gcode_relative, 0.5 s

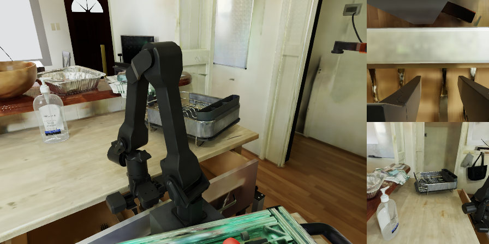R 166 48 -72, -10 0 -100, 1 100 0, 35. Camera -337 258 451, 75 -54 -39, -58 -81 0

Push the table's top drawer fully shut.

G91 G1 X9.4 Y-3.4 Z110.8 A0.0 B-4.7 C0.0 S0.0
